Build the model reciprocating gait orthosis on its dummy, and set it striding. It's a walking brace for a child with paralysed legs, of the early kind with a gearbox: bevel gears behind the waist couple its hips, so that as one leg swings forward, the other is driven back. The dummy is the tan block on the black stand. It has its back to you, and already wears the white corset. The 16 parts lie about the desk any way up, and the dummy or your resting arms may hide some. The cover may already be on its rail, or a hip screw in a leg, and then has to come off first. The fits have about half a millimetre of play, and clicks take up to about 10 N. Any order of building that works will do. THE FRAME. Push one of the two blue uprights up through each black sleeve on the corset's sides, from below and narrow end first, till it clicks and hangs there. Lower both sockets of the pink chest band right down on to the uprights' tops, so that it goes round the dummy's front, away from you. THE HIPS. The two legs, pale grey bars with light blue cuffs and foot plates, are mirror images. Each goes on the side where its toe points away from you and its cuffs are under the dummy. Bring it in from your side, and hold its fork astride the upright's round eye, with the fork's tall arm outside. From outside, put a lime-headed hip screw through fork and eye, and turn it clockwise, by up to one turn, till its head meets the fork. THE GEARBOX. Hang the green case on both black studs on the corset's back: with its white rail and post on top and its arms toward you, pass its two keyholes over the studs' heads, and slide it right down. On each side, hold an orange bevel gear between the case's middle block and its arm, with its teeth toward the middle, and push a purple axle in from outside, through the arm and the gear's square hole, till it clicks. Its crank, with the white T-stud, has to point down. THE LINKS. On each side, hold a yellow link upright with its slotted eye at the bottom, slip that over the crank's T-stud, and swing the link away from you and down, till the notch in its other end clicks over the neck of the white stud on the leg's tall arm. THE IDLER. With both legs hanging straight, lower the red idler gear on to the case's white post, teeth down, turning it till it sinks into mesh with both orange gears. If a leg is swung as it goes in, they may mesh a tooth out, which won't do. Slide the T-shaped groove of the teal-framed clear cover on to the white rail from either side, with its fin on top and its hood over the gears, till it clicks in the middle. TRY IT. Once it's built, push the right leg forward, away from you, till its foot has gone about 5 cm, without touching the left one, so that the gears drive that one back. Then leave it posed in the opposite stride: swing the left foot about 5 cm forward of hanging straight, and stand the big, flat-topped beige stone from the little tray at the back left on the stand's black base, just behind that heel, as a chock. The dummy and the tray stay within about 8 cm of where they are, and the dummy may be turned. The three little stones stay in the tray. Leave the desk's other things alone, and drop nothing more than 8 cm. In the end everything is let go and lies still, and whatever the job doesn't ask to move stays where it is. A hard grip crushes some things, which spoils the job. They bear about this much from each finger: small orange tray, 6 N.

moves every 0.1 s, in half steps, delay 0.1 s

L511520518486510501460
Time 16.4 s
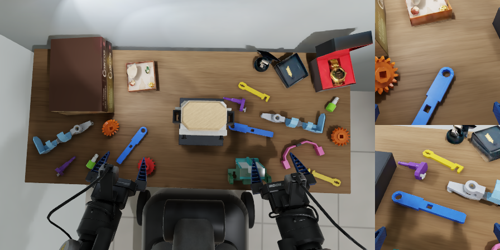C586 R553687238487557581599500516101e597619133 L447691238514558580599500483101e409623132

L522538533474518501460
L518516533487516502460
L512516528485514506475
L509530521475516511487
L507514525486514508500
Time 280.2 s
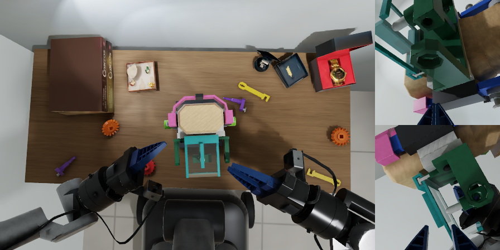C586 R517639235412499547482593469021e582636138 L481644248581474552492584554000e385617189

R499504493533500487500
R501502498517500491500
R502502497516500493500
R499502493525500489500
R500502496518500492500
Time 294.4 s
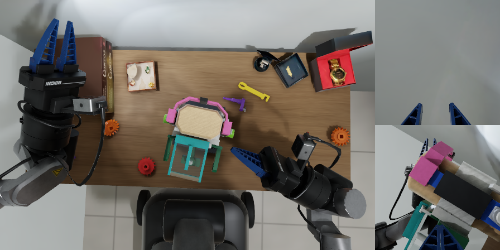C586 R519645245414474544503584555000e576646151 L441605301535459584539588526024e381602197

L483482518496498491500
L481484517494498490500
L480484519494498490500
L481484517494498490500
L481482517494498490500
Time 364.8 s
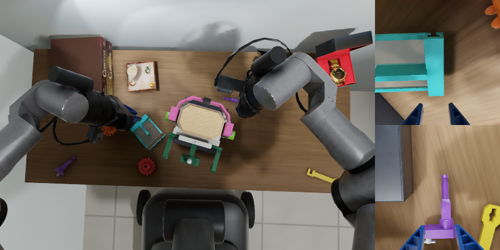C586 R533704281482598501526504596029e581623227 L454704269540591494435533569023e397612220

R499500511506498494500
R497500510505498496500
R495500504
R496498502
hold
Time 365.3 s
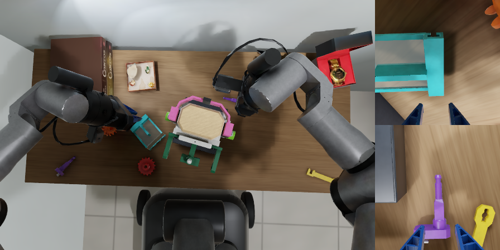C586 R534704282485599503526501597029e580623228 L454704269540591494435533569023e397612220

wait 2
R496508500
R495516502
R496518500
R498516499
R498514499
R499514497
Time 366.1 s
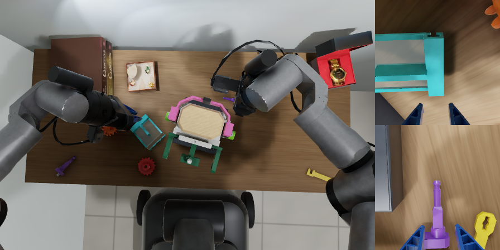C586 R532707283485599504525500597029e578623228 L454704269540591494435533569023e397612220

R498512499
R498512499
R498512499
R499512497
R499512497
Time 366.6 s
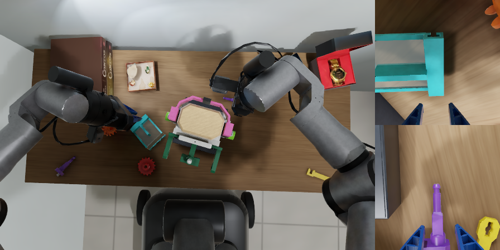C586 R532709283485599504525500597029e577624228 L454704269540591494435533569023e397612220

R499512497
R498512499
R498512499
R498510499
R501510498
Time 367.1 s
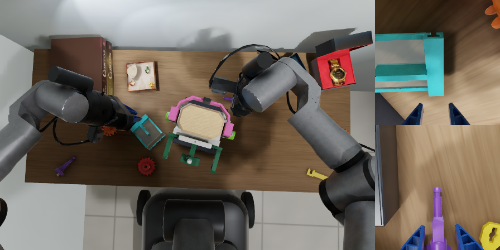C586 R531712283485599504525500597029e576625228 L454704269540591494435533569023e397612220

R501512498
R499510497
R499504497
hold
R501502498501500498471
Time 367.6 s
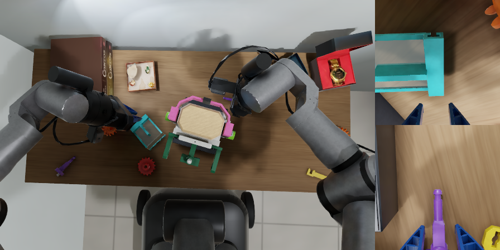C586 R531713283485599504525500597029e575626228 L454704269540591494435533569023e397612220

R501502498501500498471
R501502498500500500486
R501502498500500500491
R500500500500500500491
R500500500500500500491
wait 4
R500492500 L507490504501502498531
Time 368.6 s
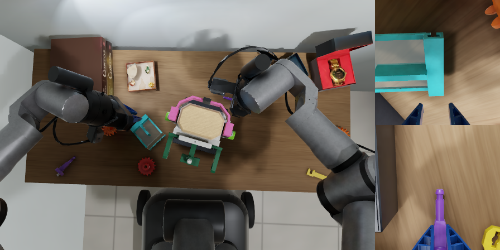C586 R531713283486599504525500597010e575625228 L454704269540591494435533569023e397611220

R500484500 L512480507502504497531
R502478501 L513474510503506495518
R501476503 L513474510503506495500
R500474504 L513474510503504495500
R497472505 L514472508503504495500
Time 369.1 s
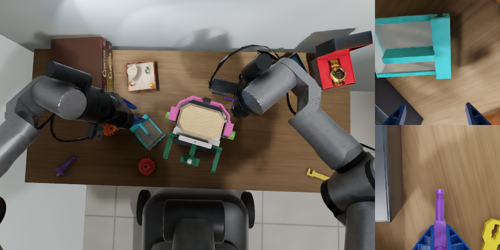C586 R532709282486599503525500597010e577625228 L457698271543590494439534572053e397610220

R497474505 L512474507500506496500
R499480506 L510482506
R499486506499504502491 L511482509502502497500
R497488505498508503491 L514478508503504495500
R499488506498510503491 L516474509505506496500
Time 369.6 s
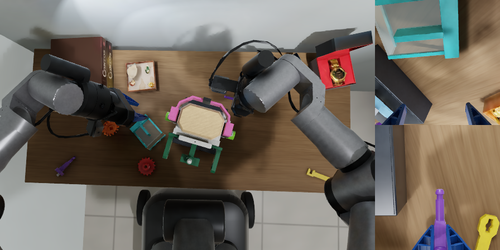C586 R531706282485599503527501596010e578623228 L460693272546588493443536574053e397609221

R500488504498510503491 L513474510505506496500
R500488504498508503491 L514474508503506495500
R500488504498508503491 L513474510502506497500
R500488504496510502491 L514474512502506497500
R500490504497506501491 L511482509
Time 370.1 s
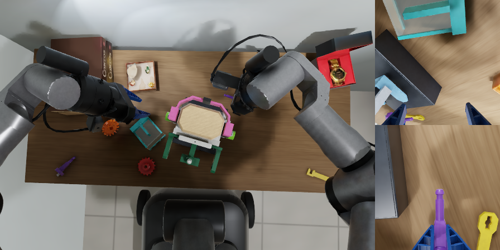C586 R531704283482598502535505594010e578623228 L463686275549587492449536578053e398607223

R499490506499506502491 L512484507502502497500
R495490504498510503491 L515480506505504496500
R496490502498510503491 L517474510505506496500
R498490503496510502491 L515474511505506496500
R498490503496510502491 L515474511505506496500
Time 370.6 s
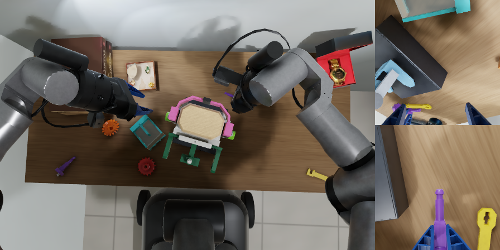C586 R531702283481598501542508590010e578622229 L466681277551586493453535581053e399606224

R497490505498510503491 L516476509503506495500
R495490504497508505491 L517476510503506495500
R496492502498506503491 L512484507
R499492502497506501491 L512482507504504498500
R496490502496508502491 L514478508504506498500
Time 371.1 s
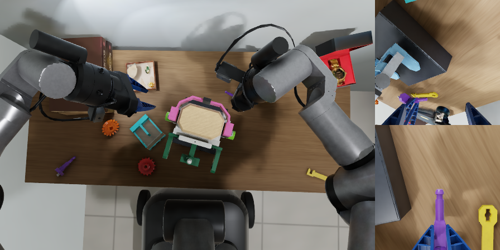C586 R531701283479598499548511587010e578622229 L469676279553584493457534584053e400604225

R495490504497510505491 L517474510504506498500
R495490504498510503491 L519476511505506496500
R498490503496510502491 L517476510505506496500
R498490503496510502491 L516476509505506496500
R497490505496510502491 L517474510505506496500
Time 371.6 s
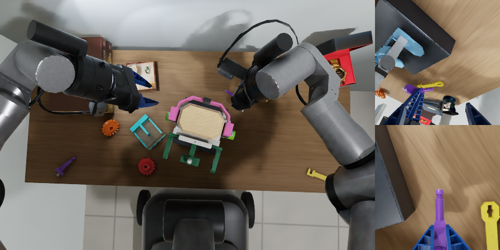C586 R530699283476597498556515582010e578622229 L473669281556583494463532587053e401603227

R495490504498506503491 L513484505
R494490503498506503491 L515484506504504498500
R496490502498508503491 L517480507504506498500
R496490502496510502491 L518474508505506496500
R496490502496510502491 L517474510505506496500
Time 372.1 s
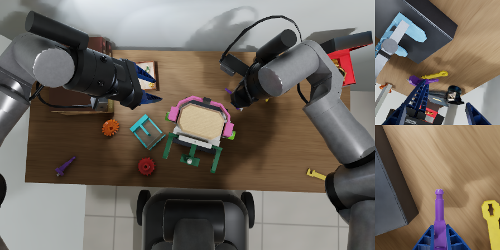C586 R530698284474596497561519577010e578621229 L476664283557582494467530590053e402602229

R498490503496508502491e504488505 L516476509505506496500
R495488504495508504491e504488505 L518476508506506497500
R502490505496510502491 L518476508505506498500
R500492504499508502491 L513482505e510506506
R500490504499506502491 L512482507504504498500e509508505
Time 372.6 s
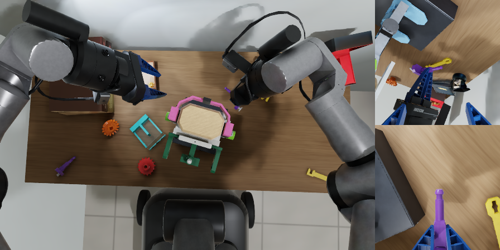C586 R529696284471596496566523571010e578620230 L479658285558581495472526592053e404601231

R498490503496508502491 L517480507505504496500
R498488503496510502491 L517478507505506496500
R498488503496510502491 L519476506505506496500
R496488502496508502491 L518476508505506496500
R495488504496510502491 L519474506506506497500
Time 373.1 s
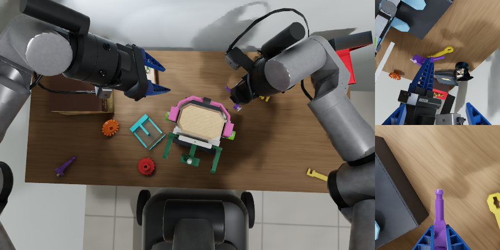C586 R529695284469595495571527565010e578620230 L483653286561579495477523594053e406600232

R495488504498510503491 L518474508505506498500
R498490503498506503491 L513484505504504498500
R498490503496506502491 L513484505504504498500
R498490503496508502491 L516480504504506498500
R494488503498508503491 L520474505506506497500
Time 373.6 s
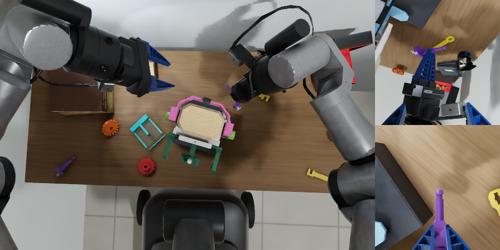C586 R528693284467594494575530558010e579620230 L486648288562578496481520596053e408599234

R495488502496510502491 L518474505506506497500
R496488502496510502491 L518474505506506497500
R498488503496508502491 L519474506505506496500
R498488503496508502491 L520476505505506496500
R498490503496508502491 L514484503504504498500
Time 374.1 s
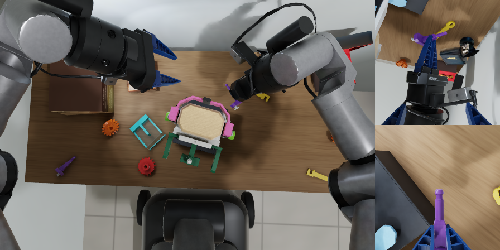C586 R527691284464593494579534551010e579619230 L490642289564577497487515598053e410597235

R498490503496508502491 L512482502504504498500
R498488503496508502491 L517478503506504497500
R495486504496508502491 L520474502506506497500
R495488504496510502491 L520476502506506497500
R496488502496510502491 L519474504505506496500
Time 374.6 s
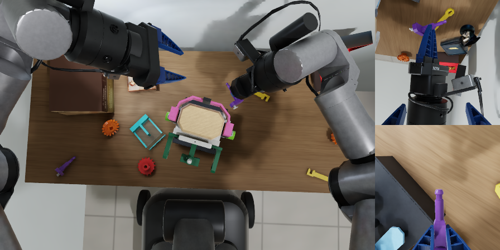C586 R527689284462592493582537543010e579619231 L494636290565576498491511599053e412596237

R496488502496508502491 L519474504505506496500
R496486502496508502491 L520474505506506497500
R498490503498506503491 L515484502504504498500
R498490503498506503491 L513484501504504498500
R498488503496508502491 L516480500506506497500
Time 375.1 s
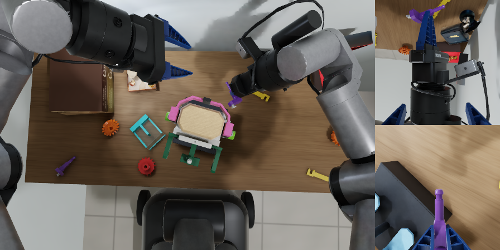C586 R526687284459591493584540536010e579619231 L497631291567574498495507600053e414594238

R498488503495510502491 L521474500507506495500
R498488503495510502491 L521474500505506496500
R496486502496510502491 L520474502505506496500
R496486502496510502491 L520474502506504497500
R496488502496508502491 L518474501506504497500
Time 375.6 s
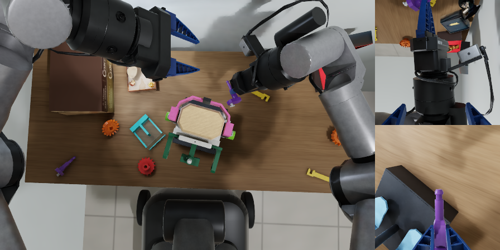C586 R525685284458590492586543526010e579618231 L502625291569572499500502600053e416592239

R496492502 L514482499504504498500
R495482502494514503491 L507492499
R492472502485526506491
R494476503490520506491
R495476504491518504491
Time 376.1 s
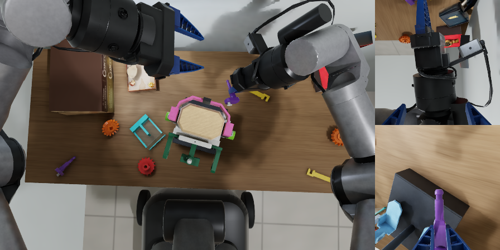C586 R524682284454588491588547510010e579618231 L503623291570571499501500600053e417592240

R491470504487524506491
R494476503490518506491
R494474503489518503491
R492470502486524504491
R493474505491520504491e511486501
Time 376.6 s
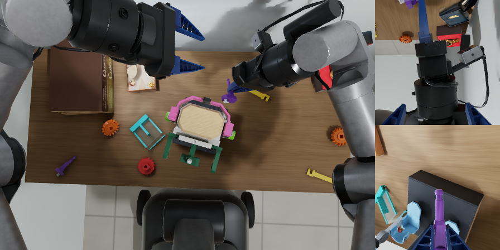C586 R522676284449585491585550486010e580617231 L503623291570571499501500600053e417592240

R495474504490518506491e510486503
R495472504486522504491
R493474505489520503491
R494474503489518503491
R492470502485522506491
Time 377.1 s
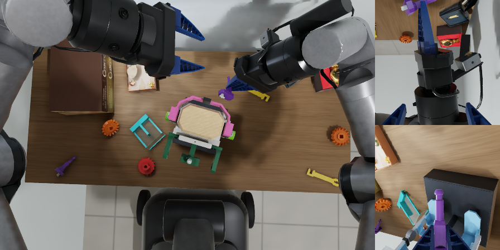C586 R521671284444582491579550465010e582615231 L503623291570571499501500600053e417592240

R493472505488518505491
R494472503489518503491
R491468504486522504491
R494470503489518503491
R494472503487518502491
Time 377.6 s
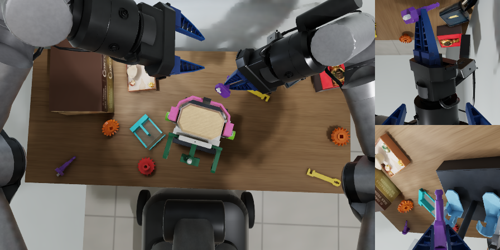C586 R519664285440579492569546444010e583614231 L503623291570571499501500600053e417592240

R493468505486522504491
R493470505488518505491e512484502
R494472503488518505491e512482502
R495472504486520501491
R494472503487518502491
